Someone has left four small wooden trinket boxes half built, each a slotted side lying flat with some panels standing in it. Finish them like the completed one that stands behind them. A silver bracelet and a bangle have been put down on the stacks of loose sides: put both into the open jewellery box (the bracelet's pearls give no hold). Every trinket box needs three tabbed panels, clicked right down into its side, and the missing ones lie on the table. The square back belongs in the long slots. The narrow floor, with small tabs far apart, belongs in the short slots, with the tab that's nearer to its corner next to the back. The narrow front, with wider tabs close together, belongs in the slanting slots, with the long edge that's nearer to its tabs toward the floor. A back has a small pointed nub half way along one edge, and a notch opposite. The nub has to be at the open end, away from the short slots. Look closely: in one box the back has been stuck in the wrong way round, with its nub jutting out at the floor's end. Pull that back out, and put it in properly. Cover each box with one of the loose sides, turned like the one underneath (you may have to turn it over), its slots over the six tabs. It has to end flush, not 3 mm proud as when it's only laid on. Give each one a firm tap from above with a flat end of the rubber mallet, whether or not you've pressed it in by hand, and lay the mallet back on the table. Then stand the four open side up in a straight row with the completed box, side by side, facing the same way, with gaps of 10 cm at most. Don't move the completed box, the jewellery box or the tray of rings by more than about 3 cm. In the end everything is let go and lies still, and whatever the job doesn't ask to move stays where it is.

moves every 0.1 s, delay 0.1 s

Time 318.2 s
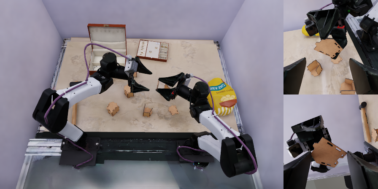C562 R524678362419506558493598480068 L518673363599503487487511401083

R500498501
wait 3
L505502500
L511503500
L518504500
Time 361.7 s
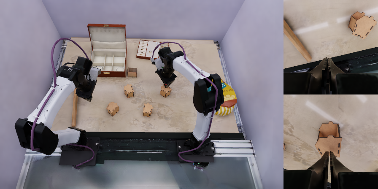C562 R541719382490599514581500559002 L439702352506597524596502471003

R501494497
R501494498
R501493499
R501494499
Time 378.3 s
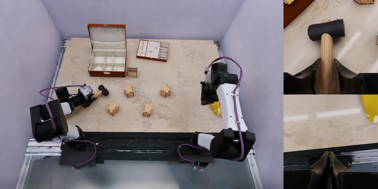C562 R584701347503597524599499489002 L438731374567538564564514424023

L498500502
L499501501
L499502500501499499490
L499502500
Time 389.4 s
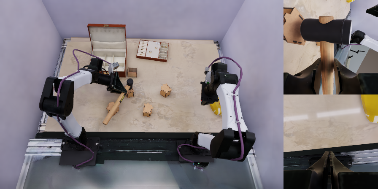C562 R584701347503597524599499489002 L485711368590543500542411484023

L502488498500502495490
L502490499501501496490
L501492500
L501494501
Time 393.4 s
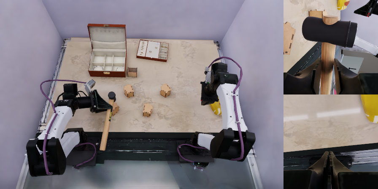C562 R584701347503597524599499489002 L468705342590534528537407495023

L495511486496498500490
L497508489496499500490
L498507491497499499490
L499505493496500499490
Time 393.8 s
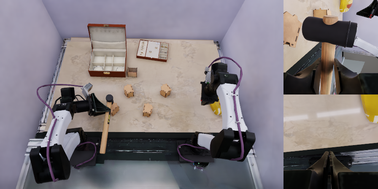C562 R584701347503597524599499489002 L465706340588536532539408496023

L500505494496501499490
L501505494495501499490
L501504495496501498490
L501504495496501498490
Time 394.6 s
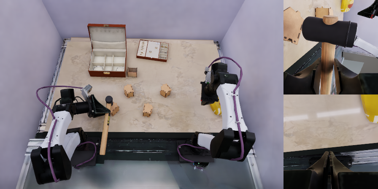C562 R584701347503597524599499489002 L465708338588536532539408499023

hold
hold
hold
hold
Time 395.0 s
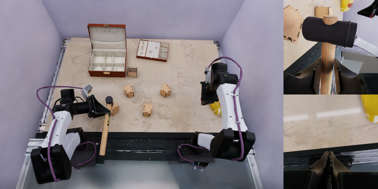C562 R584701347503597524599499489002 L465708338588536531538408499023

L502484499495500499490
L504469498490499498490
L504457499491498498490
L503451501494498499490
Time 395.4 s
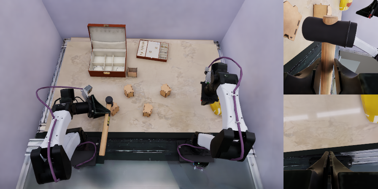C562 R584701347503597524599499489002 L465705337588537530537407504023

L502520500496499500490
L501589498496499500490
L501558498496500500490
L500486503
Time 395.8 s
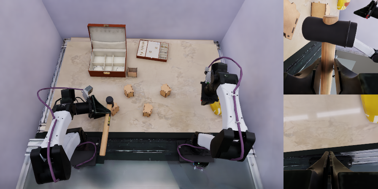C562 R584701347503597524599499489002 L467710335591533526531406511024

L495441518510497509476
L496442512508497508477
L502474505498498505478
L506497505492499504490
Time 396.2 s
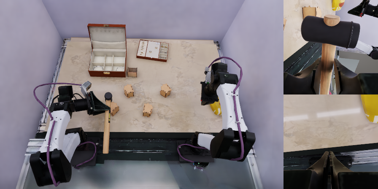C562 R584701347503597524599499489002 L466698338590531530533406499023

L518501509496505505490
L526500515502509505490
L539500515505516504490
L547500516507520503490
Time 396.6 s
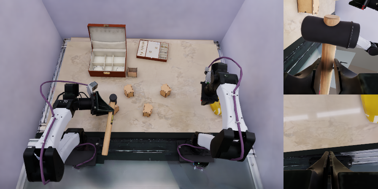C562 R584701347503597524599499489002 L473699335593534516534406504023

L552500514508523502490
L553497515509524501490
L553496515510524500490
L552495513510524500490
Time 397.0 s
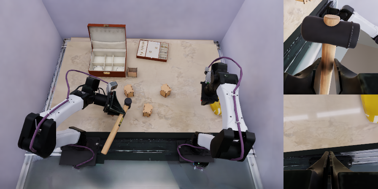C562 R584701347503597524599499489002 L487702333592535485536407500023

L548496512510522499490
L544496510509521498490
L535500508508516498490
L529504507507512497490
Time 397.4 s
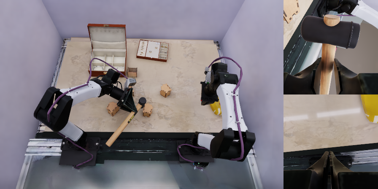C562 R584701347503597524599499489002 L502703335586537465535407488023

L518508504506507497490
L511509504505504497490
L508504505505502497490
L507502504505501497490
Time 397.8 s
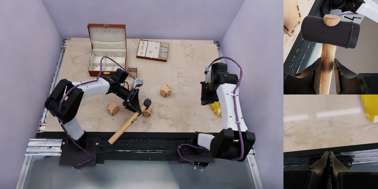C562 R584701347503597524599499489002 L506708335583537459535407485023

L506499503504501497490
L505498502504501498490
L505498501503501498490
L505498501503501498490
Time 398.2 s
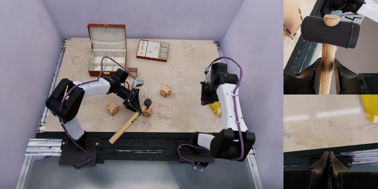C562 R584701347503597524599499489002 L506708336583537459534407484023

L505498501503501498490
L505498501503501498490
L504498501503501499490
L503498501
L502498502
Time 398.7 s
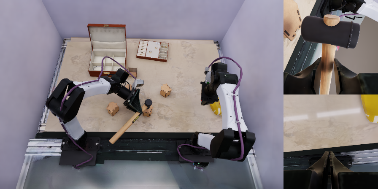C562 R584701347503597524599499489002 L507708336583537459533407483023

L502498503
L502498503
L502498503
L501498503
L501499502
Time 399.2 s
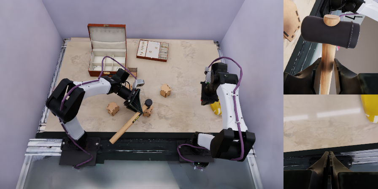C562 R584701347503597524599499489002 L507708336583537459532407482023

hold
hold
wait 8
L500485499492499497490
L501469497485499493490
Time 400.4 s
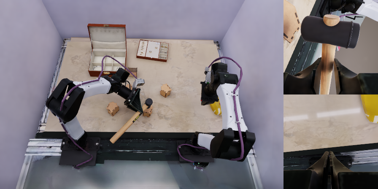C562 R584701347503597524599499489002 L507708336584537459532407481023

L501458497486499493490
L500449498489500492490
L499511498494501493490
L498573498497501493490
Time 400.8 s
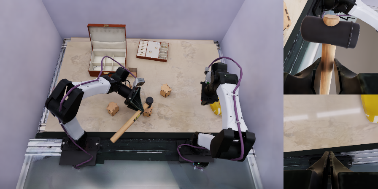C562 R584701347503597524599499489002 L508702336585532458531405491023

L496545496496501496490
L495489496496500499490
L498441503503498498476
L498437504503497499476
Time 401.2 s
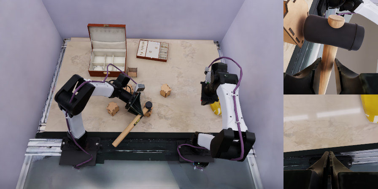C562 R584701347503597524599499489002 L508711335585526454527404495025

L504461509501497499476
L509489513496495503490
L524504527495493505490
L539508540497492504490
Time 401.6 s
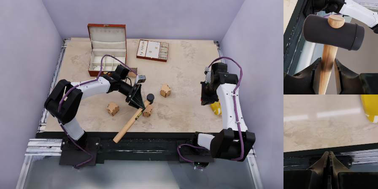C562 R584701347503597524599499489002 L510698338586526457525403491025

L553509552500492502490
L558508555501492501490
L552507553502491499490
L545506550502490498490
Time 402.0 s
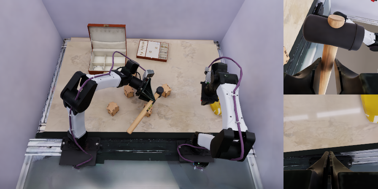C562 R584701347503597524599499489002 L525703351587529461529405496025

L533505541502490497490
L526505536502491496490
L518503528502493496490
L514501523502494497490
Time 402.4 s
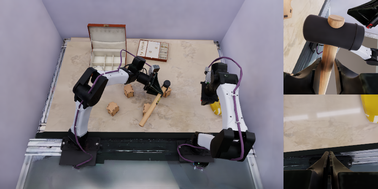C562 R584701347503597524599499489002 L535707362590528467530405499025

L510499518503495497490
L507497515503496497490
L505496512504497497490
L504495510504497497490
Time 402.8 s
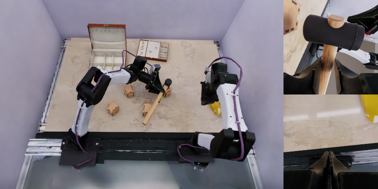C562 R584701347503597524599499489002 L537709365591528469530405501025

L503495509504497497490
L503495509504497497490
L502495508503498497490
L502496507503498498490
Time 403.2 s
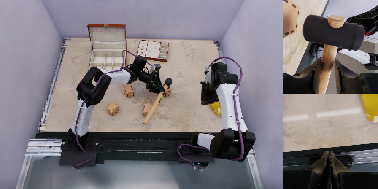C562 R584701347503597524599499489002 L538708366591527470529404500025

L501497506
L500498505
L500499503
hold
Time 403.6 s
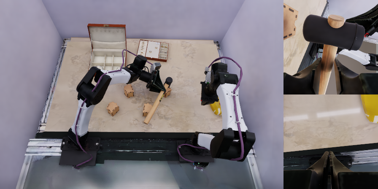C562 R584701347503597524599499489002 L538708367592527471527404498025

hold
hold
hold
L503484499495500501490
L506469499491500501490
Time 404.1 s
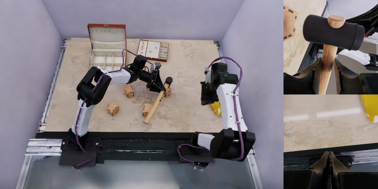C562 R584701347503597524599499489002 L538708367592527472527404498024

L505459499491500501490
L501456497493500501490
L497524493495501502490
L496588491496502501490
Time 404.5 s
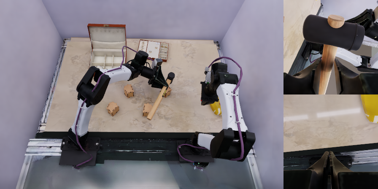C562 R584701347503597524599499489002 L541701370593525472527404503024

L495549491497502501490
L495496490495502503490
L495447490497502501490
L496435493499500501475
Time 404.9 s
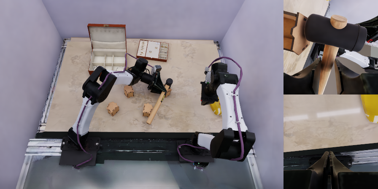C562 R584701347503597524599499489002 L540713369592526470529404506025

L492452501503497502475
L486478507503494506475
L469500523504486514490
L456508538507481518490
